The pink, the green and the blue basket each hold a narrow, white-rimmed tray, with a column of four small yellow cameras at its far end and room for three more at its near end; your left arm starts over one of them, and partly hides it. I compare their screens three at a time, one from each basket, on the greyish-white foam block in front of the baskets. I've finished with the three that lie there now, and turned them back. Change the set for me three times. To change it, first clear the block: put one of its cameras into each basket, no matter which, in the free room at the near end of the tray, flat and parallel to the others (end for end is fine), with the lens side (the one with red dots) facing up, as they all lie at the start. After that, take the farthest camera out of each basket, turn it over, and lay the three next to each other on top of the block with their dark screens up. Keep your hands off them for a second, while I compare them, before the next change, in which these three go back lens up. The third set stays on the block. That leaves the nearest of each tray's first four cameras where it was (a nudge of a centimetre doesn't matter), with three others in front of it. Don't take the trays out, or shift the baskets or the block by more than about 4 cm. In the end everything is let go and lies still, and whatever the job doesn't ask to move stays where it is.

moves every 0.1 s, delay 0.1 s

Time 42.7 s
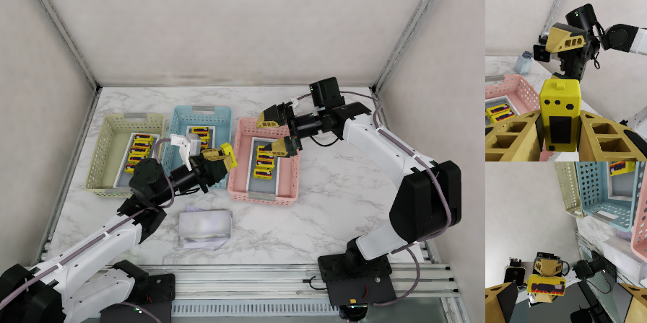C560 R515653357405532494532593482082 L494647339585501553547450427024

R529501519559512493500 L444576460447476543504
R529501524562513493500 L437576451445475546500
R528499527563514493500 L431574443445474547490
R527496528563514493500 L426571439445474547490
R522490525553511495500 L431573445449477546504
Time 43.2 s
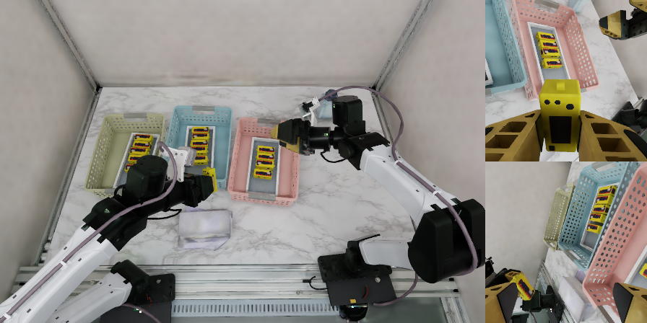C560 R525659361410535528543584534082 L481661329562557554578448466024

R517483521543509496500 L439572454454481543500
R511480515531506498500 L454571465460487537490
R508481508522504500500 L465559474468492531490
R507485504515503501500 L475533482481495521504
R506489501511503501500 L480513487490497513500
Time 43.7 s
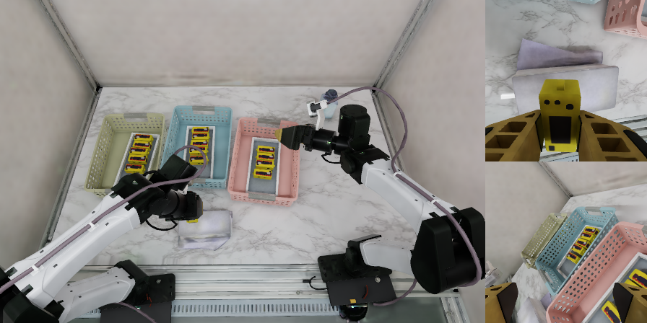C560 R529658367414526544550565558082 L469685318521596520598479500024

R506491500509503501500 L483501489496498508490
R506493499507503501500 L483499490497499507490
R504492499506502501500 L483500489496499507504
R503494501504501501500 L483501489496499507500
R501497501 L485500490497499506490
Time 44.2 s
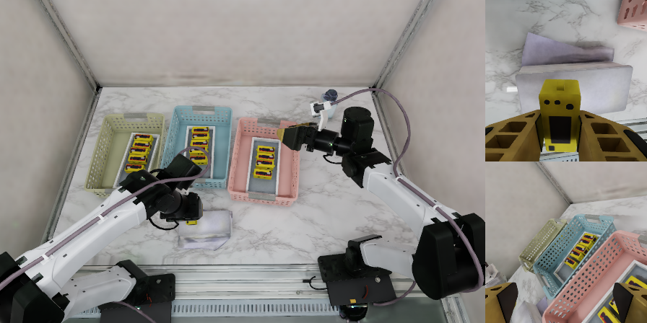C560 R530656367415523548550561561082 L468687318517597518598482501024

L488501491497500505490
L492500493498500504504
L495499495
L498499498500500501490
hold
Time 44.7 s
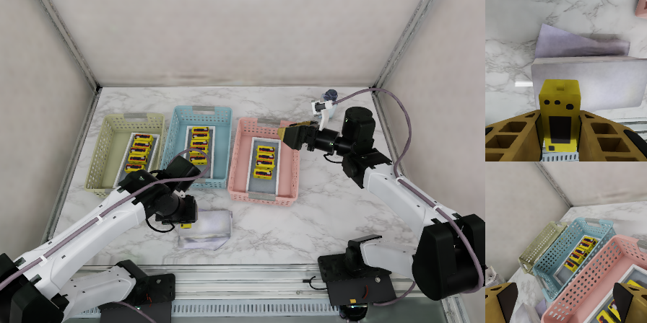C560 R531655367415521548550560562082 L464687316512598515599488502024

L501500500500500499504
hold
L502500500500500499490
L501507500497500502490
L501514500494500504504
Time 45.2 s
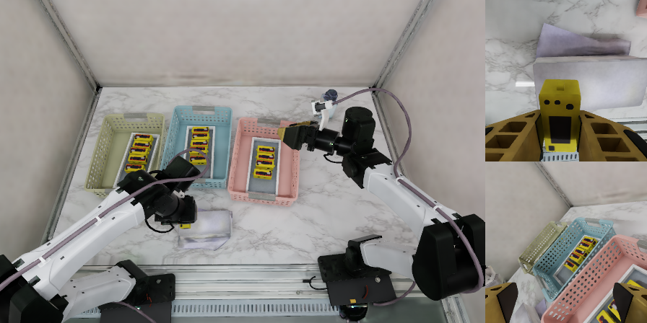C560 R531655367415521548550560562082 L464687316512598515599488502024

L500523500490500507500
L499529500487500509490
L499527500488500509490
L499523500490500507504
L500514501494500504500
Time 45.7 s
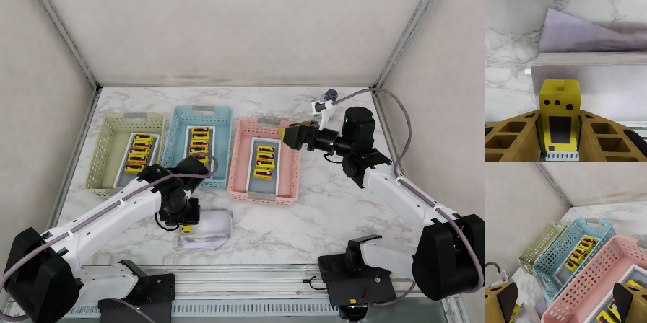C560 R531655367415521548550560562082 L464695315502600503600498503025

L501508502497500502490
L501505502
L501504502499500501504
L501505502
L501505502499500501490
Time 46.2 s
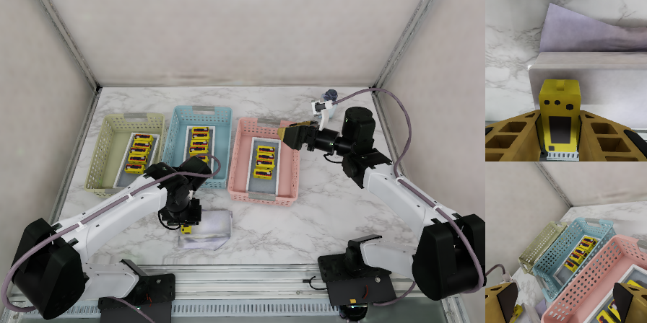C560 R531655367415521548550560562082 L464697315500600500600500503025

L501504502499500500514
L501502501500500500512
L500501501500500500508
hold
hold
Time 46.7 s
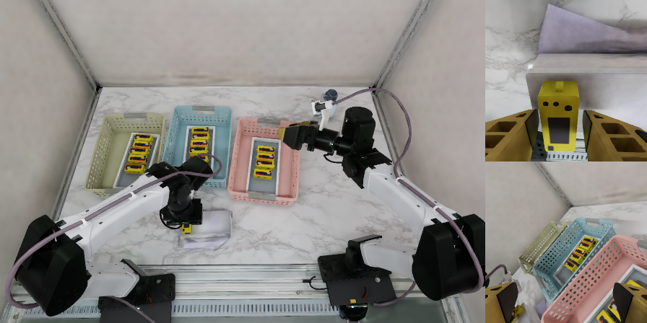C560 R531655367415521548550560562082 L464697315499600499600501503036

hold
L499482499508500494500
L499463499517500487500
L498439500528500480500
L496427499534500476500
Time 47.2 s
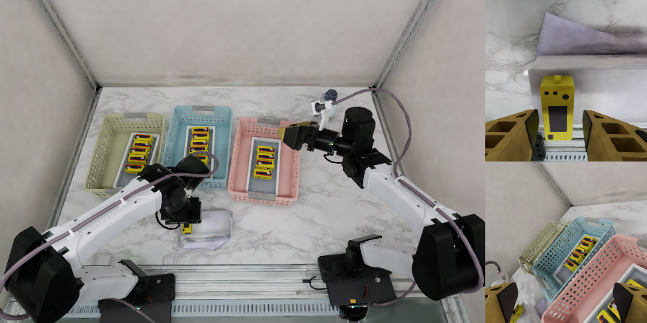C560 R531656367415522548551560562082 L465691316507599510600492503036

L495444511527500482500
L495464526520500490500
L500486553512501498540
L506496573510502502540
L510498590510503503522
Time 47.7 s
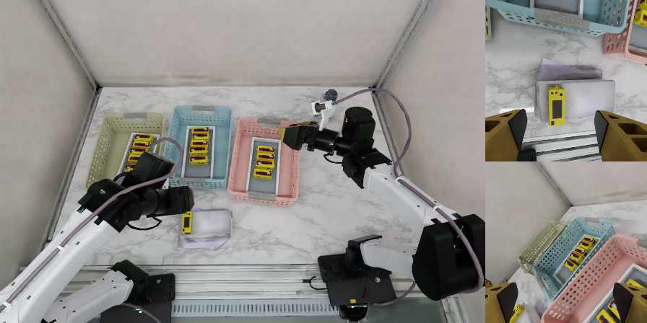C560 R531656367415522548551560562082 L461674324521590538597476503065

L512496598512505503500
L511491601515505502500
L511489602516504502500
L509491601515503504500
L507494600513503505500
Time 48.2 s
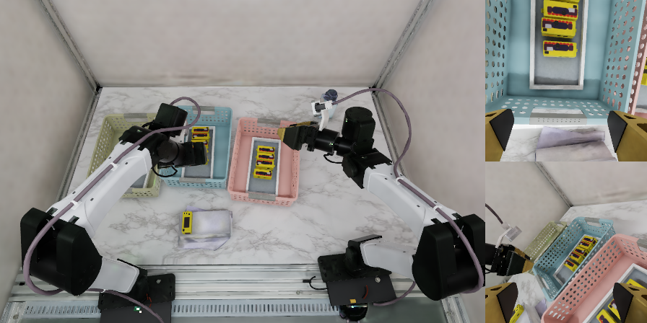C560 R531656367415522548551560562082 L464678361515590541598483502077

L504496599512502507500
L501497597512501507500
L500500586510501507500
L499504574508500507500
L498521550502501507500
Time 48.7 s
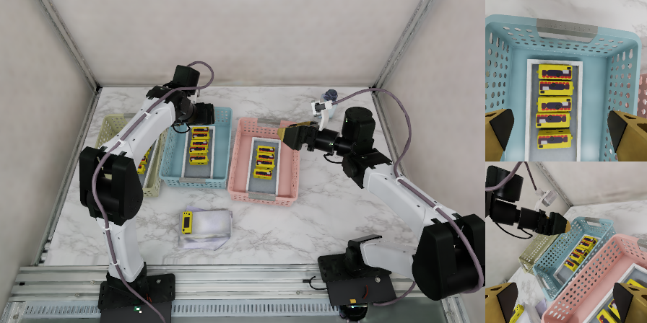C560 R531656367415522548550560562082 L467680399509586551599489501077

L497538529495501507500
L496557509489501507500
L496566501486501506500
L495554498489501505500
L496537499492501504500
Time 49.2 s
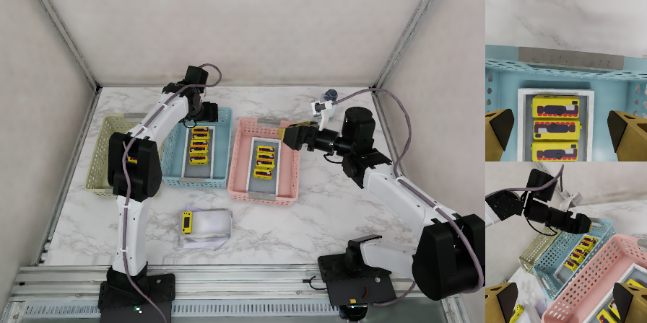C560 R531656367415522548550560562082 L467697408503590544600496501077

L497515501497501502500
L497503503
L497501503
L497502502
L497502502
L497502502
L498502502
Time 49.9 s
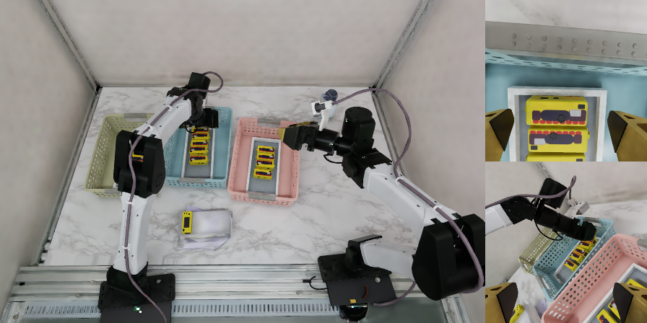C560 R531656367415522548550560562082 L467703408501592540600498501077

L499502501
L500503500
L500504500
L500503500
hold
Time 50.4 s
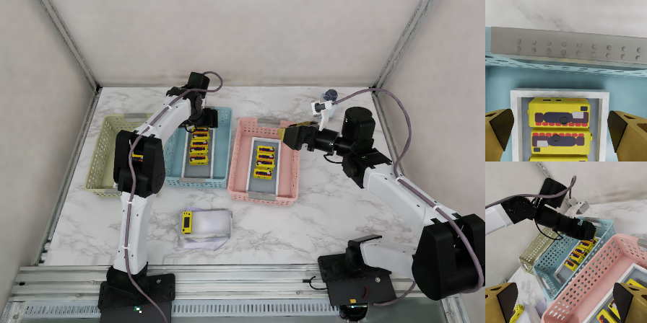C560 R531656367415522548550560562082 L466704408501592540600499500077

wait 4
L500503500
L500507499499500501500
L499512499497501501500
L499517498496501501500
L499519497496501501500
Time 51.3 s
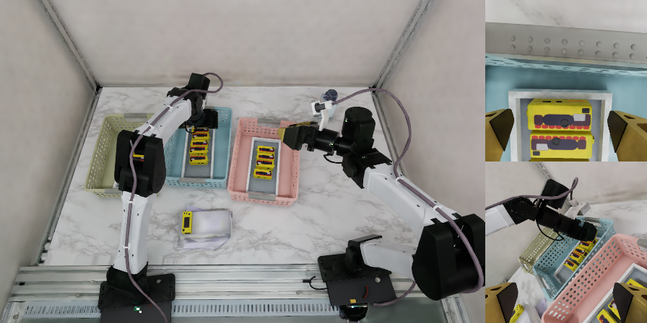C560 R531656367415522548550560562082 L466705409501592539600499500077

L499518495496501501500
L499511496497501501500
L499508497
L499507497
L499505497
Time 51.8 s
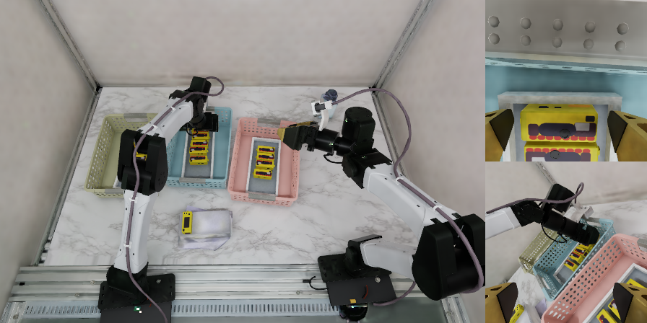C560 R531656367415522548550560562082 L466709408500593536600501499077

L499504497
L499504497
L499504497498500500474
L499504497498500500474
L499503498498500500487
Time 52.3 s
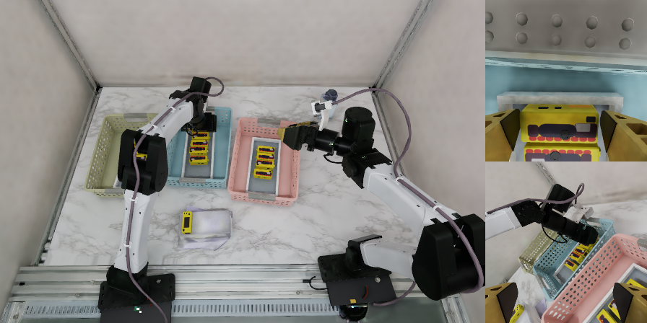C560 R531656367415522548550560562082 L466710408500593536600501499062

L500503498499500500492
L500503498499500500492
L500503498499500500492
L500484502502500499490
L500465507506500498490
R499499499501500500488 L500437508512500496490
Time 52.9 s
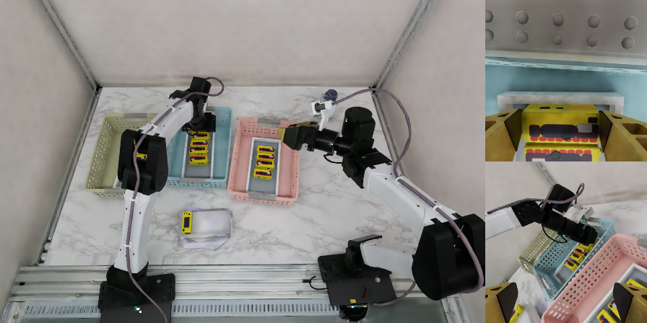C560 R531656367415522548550560562082 L466709408499593535600501499060

R498499497502500500488 L502411510518500494490
R490499486506497503494 L508399501517500488490
R482498474510495506500 L515391493516500483490
R469492456518492511500 L526403474506500472490
R463479447527491515500 L535421457495500463490
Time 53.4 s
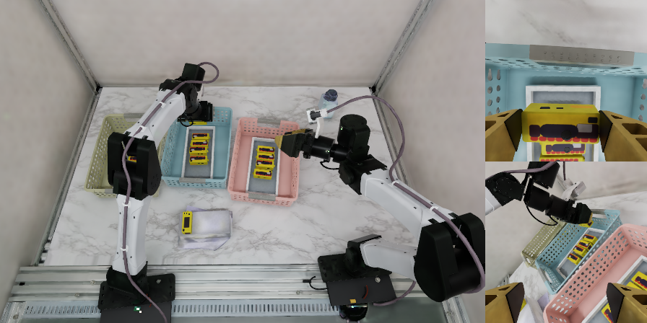C560 R527661361412521543546561564071 L466691408506590543600494499060

R459468457530493517500 L544436439485501454490
R459462472529496517500 L550442427478501448490
R468461494523502515500 L554444418474502445490
R478469506516505511500 L557443415473502443490
R492475511510508508500 L558440415473502441490
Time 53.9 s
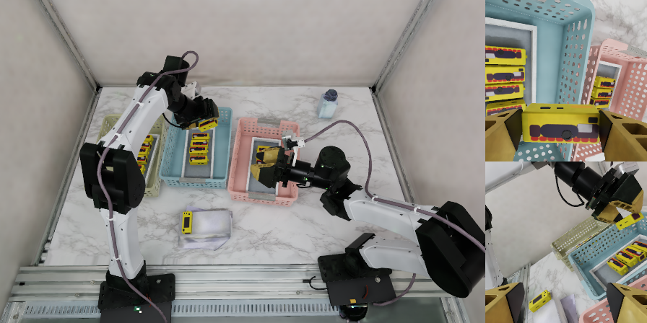C560 R509659344404502529526550583071 L478676387549584523585448509060

R498476510508507507500 L558435418474502440490
R500475509508506507500 L554432428478502442490
R500478507507505506500 L551429436482503445490
R499480506506504505500 L539436456490503457490
R499482506505504505500 L530443471497505468490
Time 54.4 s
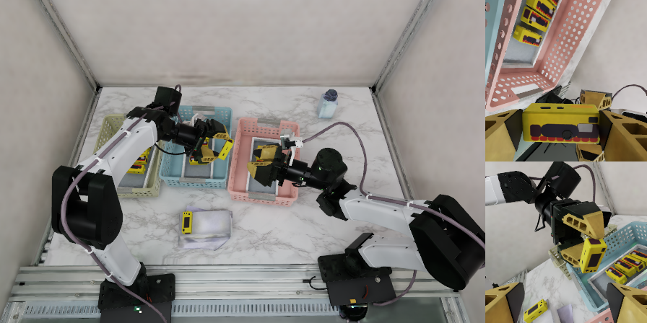C560 R508658346406498533528547584071 L492667358588547502542419541060

R499484505505503504500 L519451486503505478490
R500486504504502503500 L512461489505505485490
R500491503 L509467486505505489490
R500496501 L507470485506506491490
L506473484506506492490
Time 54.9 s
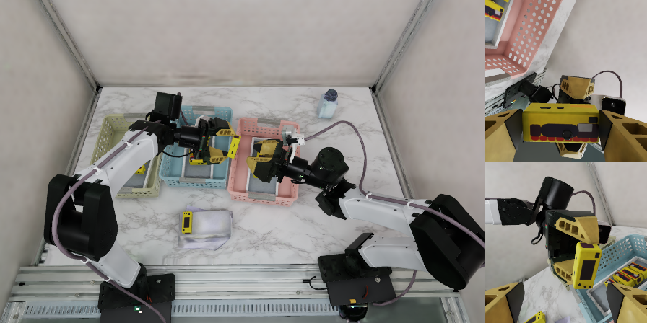C560 R507653347407493535529544585071 L497660357595532502528415546060

L506474483506506493490
L505477485505505494490
L504483490504503496490
L502492496502502498490
hold
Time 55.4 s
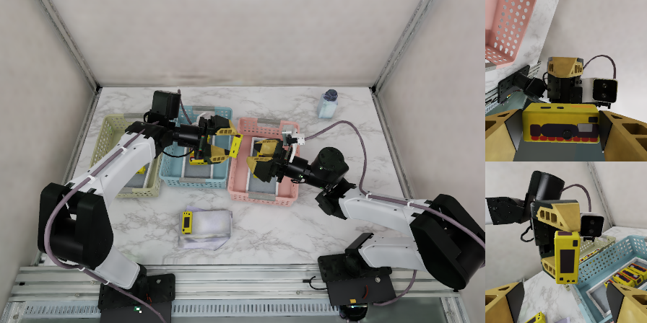C560 R507653347407493536529544585071 L499653353597526499524411540060

L500504501
L500504501
L500504501
L500504501
L500504501
L500504501
L500504501
L500504501
L500504501
R491500503 L500503501
R483498506 L500503501
R473497510499499500500 L500503501
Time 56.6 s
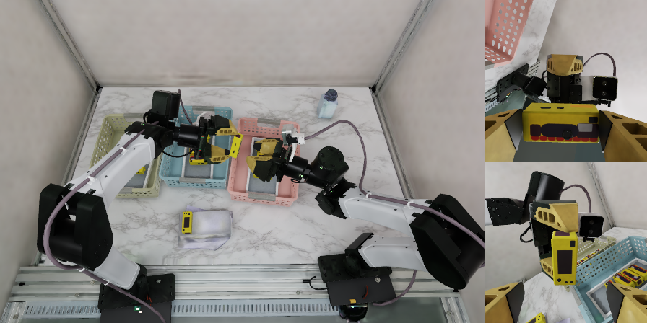C560 R506652347407492535528544585071 L499653353597525499524411539060

R469500514 L500503502
R479503512 L500502502
R490504508
R498505504
R499505503
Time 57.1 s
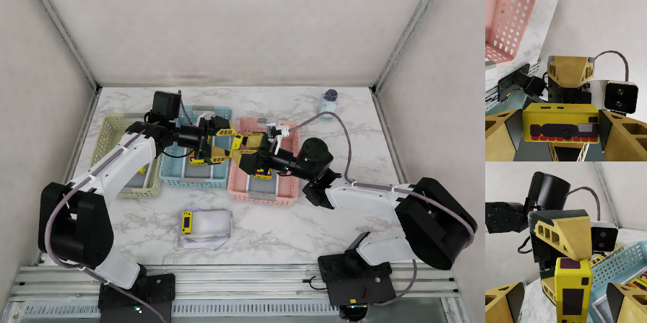C560 R498650350406492533526544586071 L499654353597525498524412540060

R499505502
R499504501
R499502500
hold
hold
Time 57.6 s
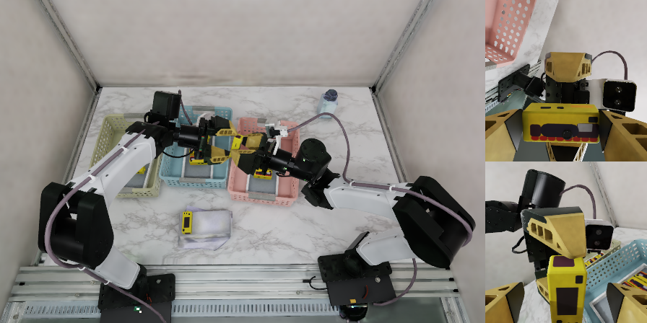C560 R498652351407493535528545585071 L499654353597526498524412540060

hold
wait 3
R500500499501499500460
R500500500501499500460
R500500499501499500466
R501500499500499500485
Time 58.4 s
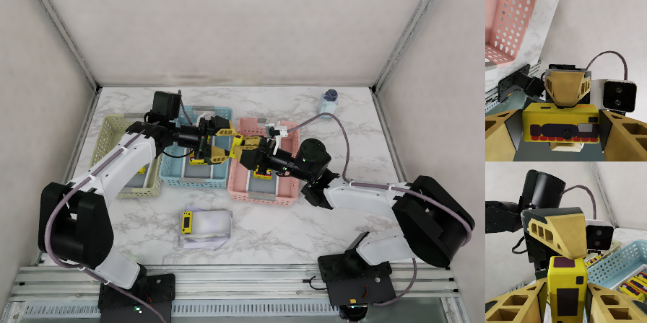C560 R497652351407493535529545585029 L499654353597526498524412540060

R501499499500499500492
R501499499500499500493
R501499499500499500493
R501499499500499500493
R500499498 L500499500500500500523
R500499498 L500499500500500500523
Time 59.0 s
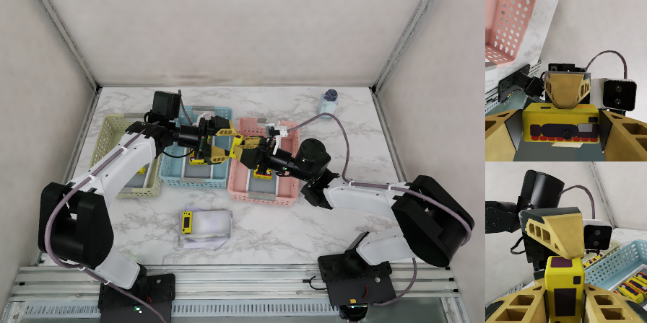C560 R497652352407493535529545585025 L499654353597526498524411540063

L500499500500500500516
hold
hold
hold
R514501496 L486498499
R527502491 L472495500
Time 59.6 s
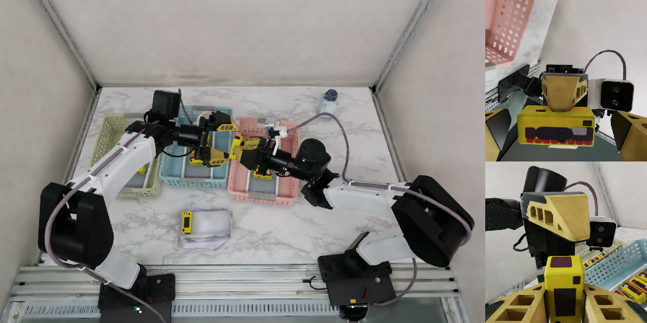C560 R497652351406493534527545585025 L499653353597526498524411539082

R525506486496502496490 L464497504503500504495
R513510483491503492490 L460501508505501507495
R493521478481506482504 L453514514509502517500
R480536474472510472500 L445526520512503526500
R473543474465516463500 L432535527517502536500
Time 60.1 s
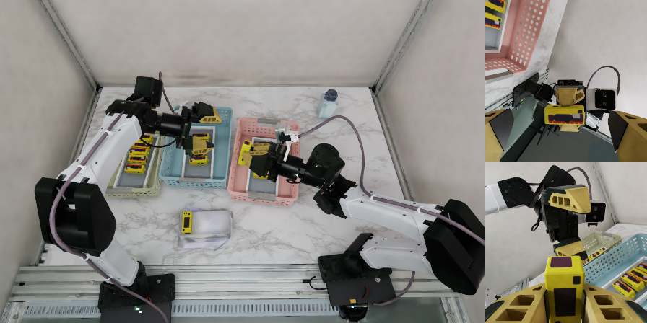C560 R501650343406500534530548582025 L485651361593536504533411531078

R476547477461521457490 L424541528519502542500
R481556478458525452490 L419544528520503545500
R486569478456527448504 L417544532520503547500
R492576475456527445500 L415544536521502548500
R498572470458527445500 L413542540522502549500
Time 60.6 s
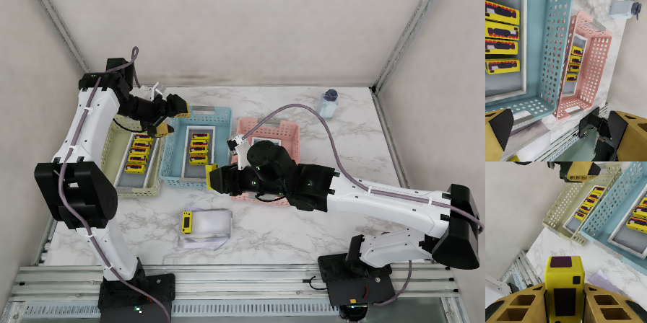C560 R482655329421552532561559553025 L458662377566572522573432508078

R503562468461525448500 L411539545523501549500
R507555465464523450500 L409537553526501549500
R515558470470519454500 L415539551524500545500
R521563471475515457500 L421540547521500541500
R529561476482510463500 L439545538513500531500
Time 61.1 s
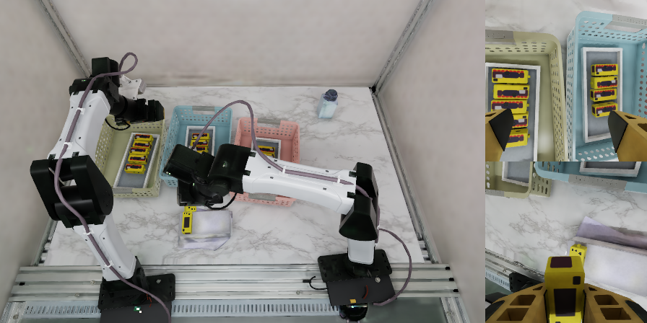C560 R469672320462592513592536515025 L429675391522587544598479494078

R529554481487507469500 L454550531507500523500
R527535486492504478500 L470561519498500514500
R522519490495503485490 L480570509492500508500
R518511492497502489490 L486559504491500504500
R516509493498502490504 L489546500493499502500
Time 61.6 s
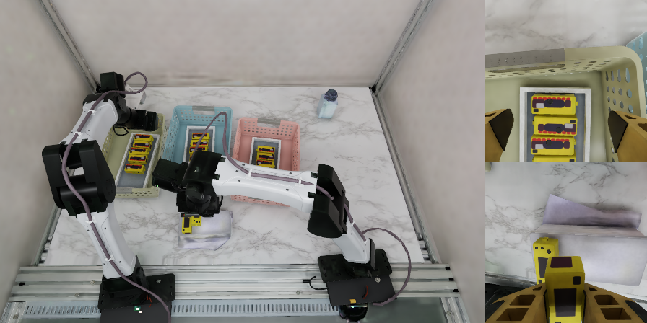C560 R472685317483598503598517506025 L418695400505590544600499491078

R516509493498502490500 L490526500497499502500
R516509493498502490490 L490512501
R515509493498501490490 L490508501
R512509495499501492504 L490508500
R509508497499500494500 L490509500
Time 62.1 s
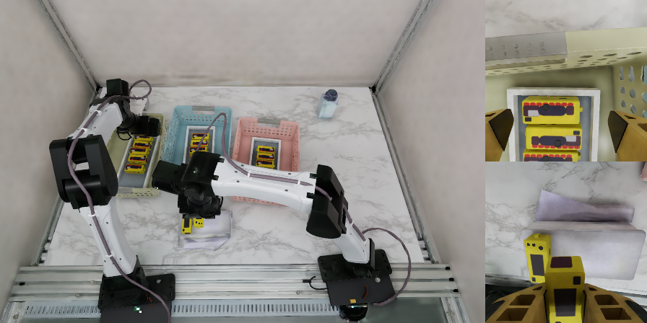C560 R474686316487599502599512504025 L418701399505591540600499490078

R507504499500500496490 L490509499
R504502501 L492509498
R502501501501500499504 L494509497
R500501502 L498506498
R499501502501500500490 L500504500
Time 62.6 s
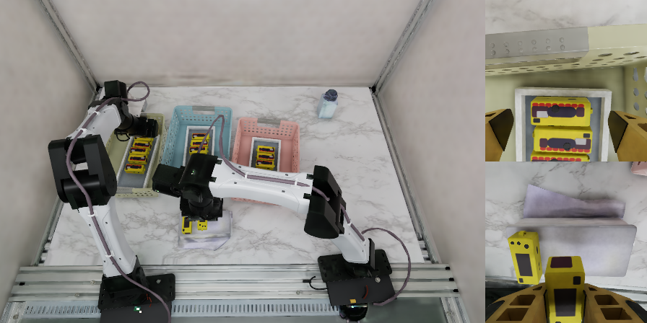C560 R476687315492600500600508504025 L416703400503591541600501492078

R500501502 L501502500
R499501502501500500504 L501502499
hold
R499500501500500500490
hold
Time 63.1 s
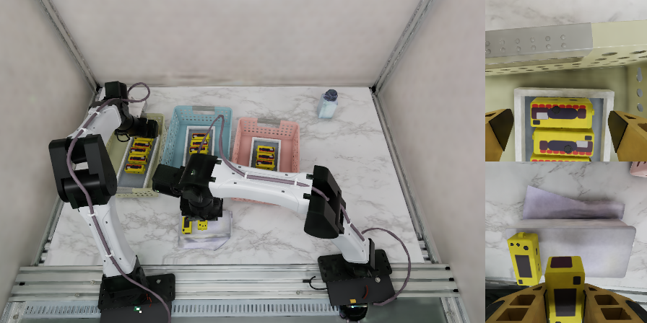C560 R476687315492600501600508504025 L416704399503591540600501492078

R499499501500500501504
R499498501
R499498501500500501490
R499498501
R500505501500500499504 L500504499499500500500
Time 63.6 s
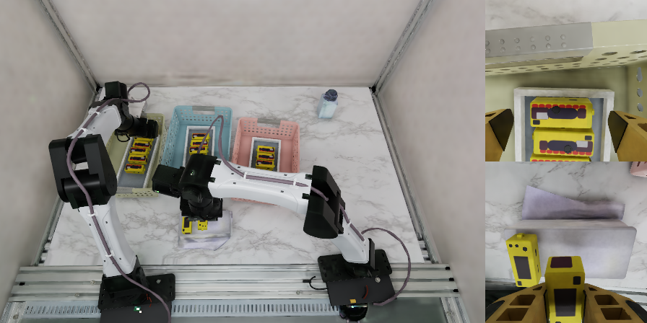C560 R476688315493600501600507504025 L416704399503591540600501492078

R501511501499500497500 L500508499498500500500
R502520502498500494490 L500513499496501499500
R503528502497500492490 L500517499495501499500
R503526502497500492504 L500516499495501499500
R504520501498500493500 L499509501497500500500
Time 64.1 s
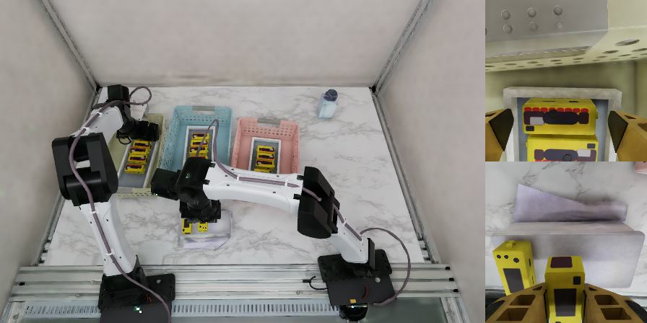C560 R476694315498600500600502504025 L416709399503593537600500491078

R503509501498500496490 L498501502
R504502501 L498501502
R505500500499500498504 L499501502
R505501500 L499501502
R506501500499500498490 L499501502
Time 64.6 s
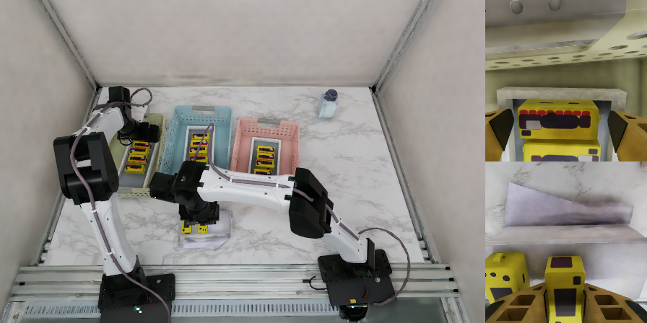C560 R475697315500600499600500504025 L416710399503593536600500491077

R505501500
R504501500499500498514 L500501499498500500474
R503501501499500499512 L500501498498500499474
R502501501499500499508 L500499498499500500487
L500497498500500500492
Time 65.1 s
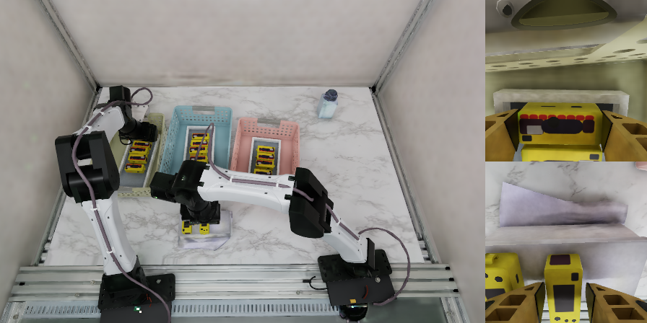C560 R477697315502600499600498504036 L415711399503594535600500491060

L500497498500500500492
R499501498 L500497498500500500492
R499501498 L500497498
R499501498 L500497499
R499482499501500505500 L500479503504500501490
R499464499502500510500 L500460508509500501490
R502445502506499517500 L500431510515500502490
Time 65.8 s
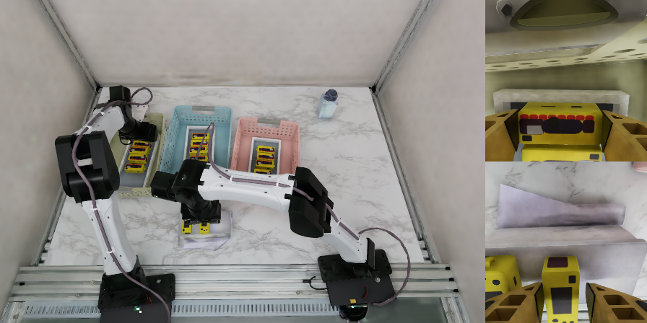C560 R477697316503600498600497504036 L415711399503594535600500491060

R505426504510497524500 L499404512521500503490
R512426513517493532535 L507394510522500500490
R515437523524491536535 L515399505519499496490
R520452534533488540518 L537424490507499485490
R516456544539486545500 L558448476496499475490
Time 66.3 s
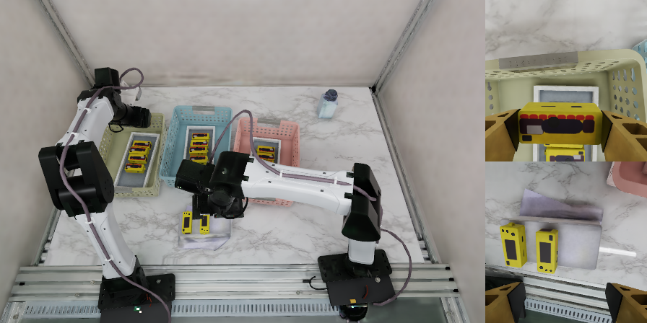C560 R487680316480598509598519512070 L416685400502588548600502492060

R512452549544484550500 L578462462486499465490
R507441552547483554500 L592463453482500459490
R504433552549483556500 L597458449480499455490
R505427548550481556500 L597454446479498453490
R507423541550479555500 L597450446479497453490
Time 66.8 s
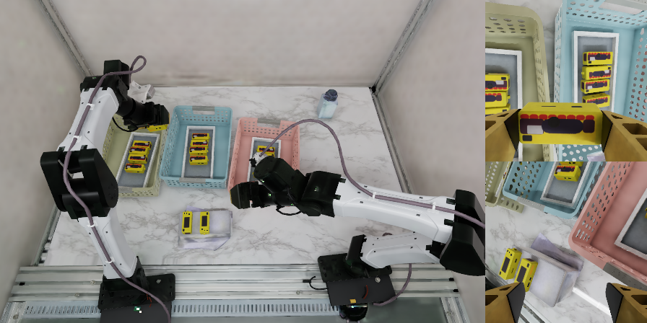C560 R505677331439570537578547540070 L440677386535589528593464498060

R511419535551477555500 L597448446479497452490
R504417527549477551500 L597451444478497452490
R498416520548478547500 L596454443476498451490
R488423511542481539500 L594454446475498451490
R483434505535484530500 L593450452478498451490
